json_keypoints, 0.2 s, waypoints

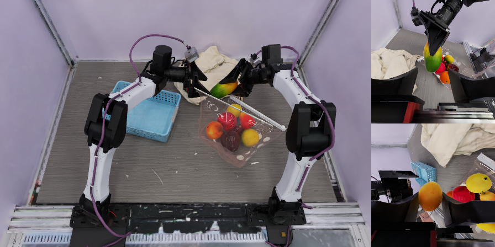R 447 -153 180, 41 69 -60, -20 -58 -79, 57. L 442 -71 197, 3 -99 -15, -97 -6 24, 89. Camera -181 16 943, 52 -1 -86, -1 -100 0
{"right": {"points": [397.5, -235.6, 252.4, 454.6, -131.2, 210.9, 439.5, -175.3, 150.1]}, "left": {"points": [439.3, 47.7, 215.3, 389.7, -74.3, 210.1, 495.1, -67.5, 184.2]}}

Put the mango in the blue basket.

{"right": {"points": [407.1, -229.0, 242.1, 463.5, -126.9, 200.7, 452.3, -159.0, 150.5]}, "left": {"points": [439.8, 41.6, 211.1, 390.3, -80.6, 206.0, 495.9, -73.2, 178.4]}}
